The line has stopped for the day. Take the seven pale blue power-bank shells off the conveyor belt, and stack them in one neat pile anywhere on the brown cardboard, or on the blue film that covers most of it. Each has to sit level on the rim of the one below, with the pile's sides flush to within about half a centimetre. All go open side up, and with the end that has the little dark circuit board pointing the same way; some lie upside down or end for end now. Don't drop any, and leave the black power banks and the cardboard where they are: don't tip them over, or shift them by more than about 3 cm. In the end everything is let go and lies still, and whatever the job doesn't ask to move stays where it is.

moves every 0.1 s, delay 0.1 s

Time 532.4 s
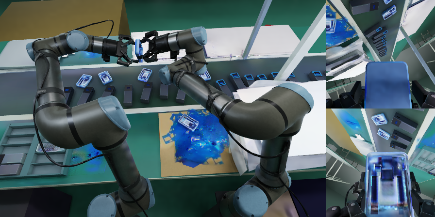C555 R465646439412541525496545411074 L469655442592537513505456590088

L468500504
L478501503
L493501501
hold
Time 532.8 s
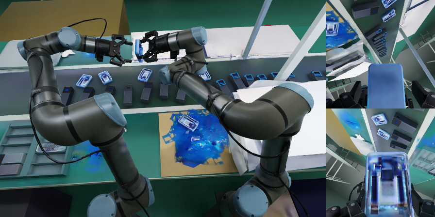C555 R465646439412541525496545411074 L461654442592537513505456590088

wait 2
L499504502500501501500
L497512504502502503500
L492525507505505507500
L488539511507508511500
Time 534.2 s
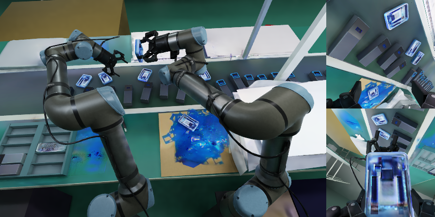C555 R465646439412541525496545411074 L435705463558581506558453567088

L441571555514508531500
L440562555514506531500
L442554553514504530500
L445545550513502528500
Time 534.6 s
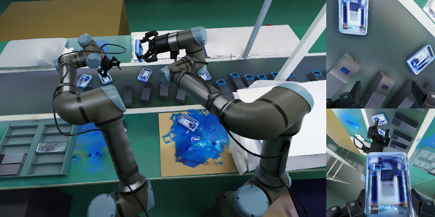C555 R465646439412541525496545411074 L412730482523596517579471554088

L450536544512501526500
L456527538510500523500
L464520531509499520500
L471514525508499516500
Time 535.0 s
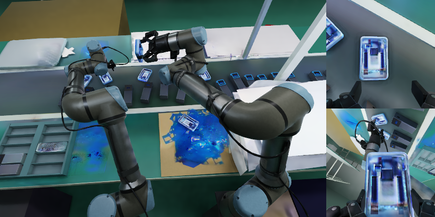C555 R465646439412541525496545411074 L394743497492595530586491550088

L480510517506499512500
L488506510504500507500
L496503504501500503500
hold
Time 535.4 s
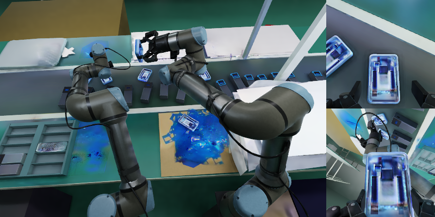C555 R465646439412541525496545411074 L386746502478591536586500551088

hold
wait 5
R500504501499501499490
R500517504494503497490
R501536507488506493490
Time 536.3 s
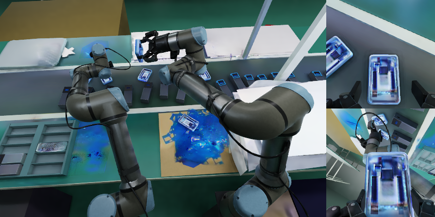C555 R465647439412541525495544411074 L386746502478591536586501551088

R503557509481509489490
R506574508477512485490
R511588504473514482490
R518599497471516478490
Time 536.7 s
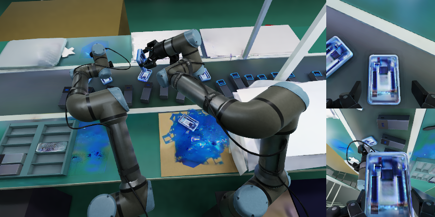C555 R467667442423560523489524404074 L386746502478591536586501551088

R527605489470518474490
R536606480471518471490
R545602471472518468490
R552595463474517467490
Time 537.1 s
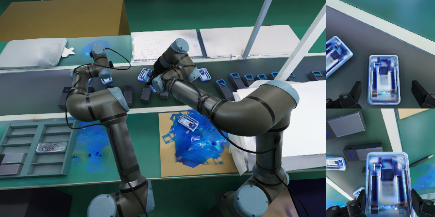C555 R478705438453588511471496404074 L386746502478591536586501551088

R558584458476516465490
R561571455480514466490
R561556455483511466490
R558542458486509469490
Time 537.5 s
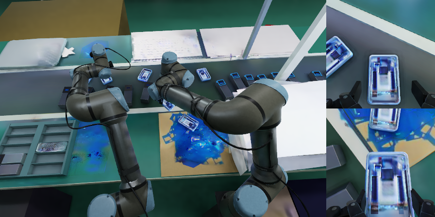C555 R499734424496599490449489415074 L386746502478591536586501551088

R552529463488506472490
R544520470491504477490
R533512477493502483490
R521507486496502489490
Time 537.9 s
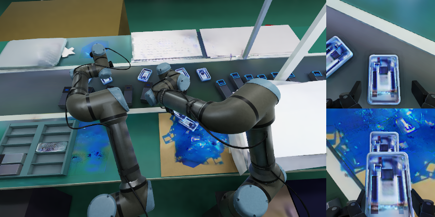C555 R518744412528593477440498420074 L386746502478591536586501551088

R509503493498501495490
R502502498
hold
hold
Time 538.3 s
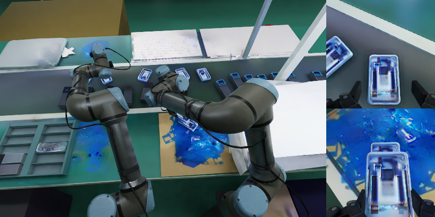C555 R521745410534591474439500421074 L386746502478591536586501551088

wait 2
R510506492
R529518477
R537523471
R525514481
R508503495
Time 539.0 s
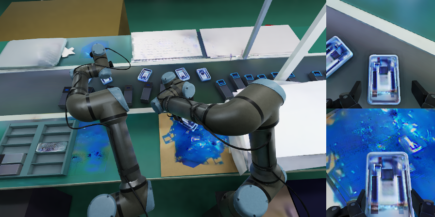C555 R530752403534590474439500420074 L386746502478591536586501551088

R501498501
R501498501
hold
R500500500
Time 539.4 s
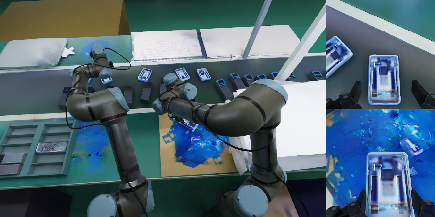C555 R531752403534590474439500420074 L386746502478591536586501551088

R500501500
R500502500
R500503500
R500504500
R500505500
R500504499
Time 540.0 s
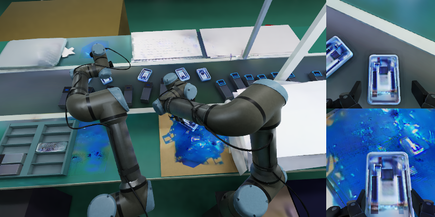C555 R531752403534591475439500420074 L386746502478591536586501551088

R501503499
R501502499
hold
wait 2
R500501500500500501514
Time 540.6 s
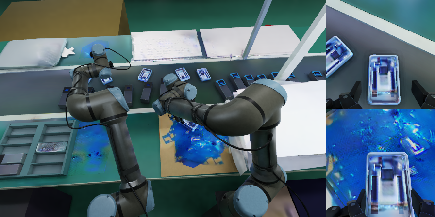C555 R531753403534591474439500420074 L386746502478591536586501551088

R500500500500500501514
R500500500500500501514
R500498500500500500510
R499492500
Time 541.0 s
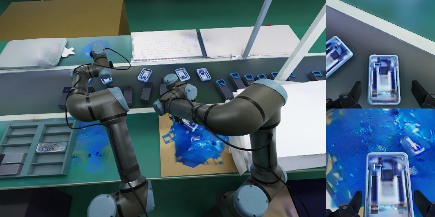C555 R532753403533591474439500420088 L386746502478591536586501551088

R499486500
R499482501
R499483500
R499486500
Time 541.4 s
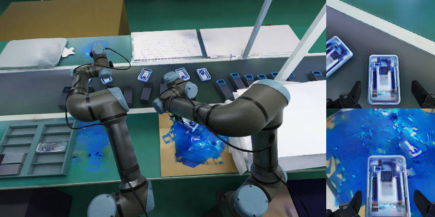C555 R532749403533591474439500421088 L386746502478591536586501551088

R499492500
R499497501
hold
hold
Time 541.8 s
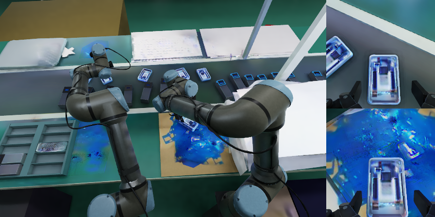C555 R532746403533591474439500420088 L386746502478591536586501551088

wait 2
R503486509503502502500
R513446533509507506500
R534389560518514512500
R530409548514511510500
R550378546519514512500
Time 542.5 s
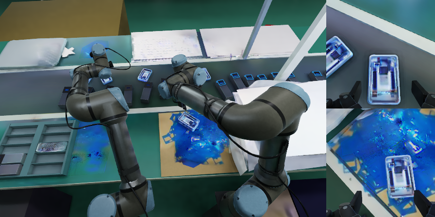C555 R537723416522596484432504427088 L386746502478591536586501551088

R575343537524517513500
R569358531522516511500
R578357506522515509500
R584355484523515507500
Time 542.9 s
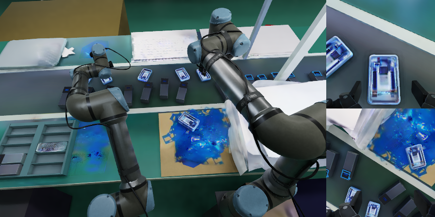C555 R559675429507600506419509442088 L386746502478591536586501551088

R575370484521513507500
R557404473516510504500
R537439478510507503500
R532448481508506502500
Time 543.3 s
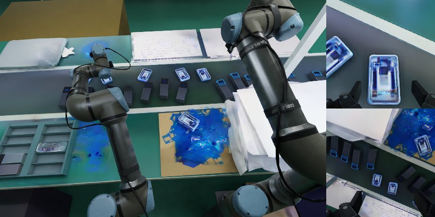C555 R583633423501596529410514458088 L386746502478591536586501551088

R508488495
hold
hold
hold
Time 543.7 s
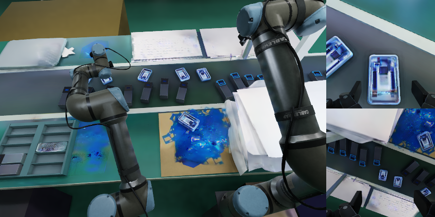C555 R588625421501595533409514461088 L386746502478591536586501551088

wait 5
L498517503
L494549508
L492562510500501500500
L493541506
L496512502
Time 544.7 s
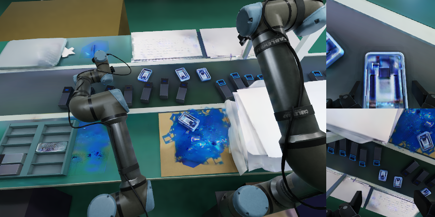C555 R588625421501595533409514461088 L385761505479591536586501550088

L498499500
L499498500
L499499500
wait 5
L500499500500500500460
L500499500500500500460
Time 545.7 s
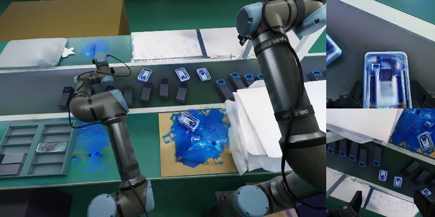C555 R588625421501595533409514461088 L384763505479591536587501550088

L500499500500500500460
L500499499500500500460
L500500499500500500460
L500500500500500500460
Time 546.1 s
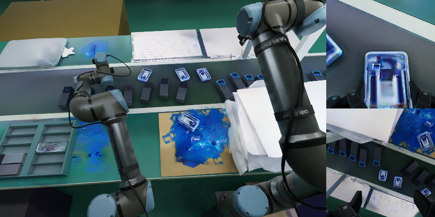C555 R588625421501595533409514461088 L384763505479591536587501550074

hold
hold
L500502499
L500502499
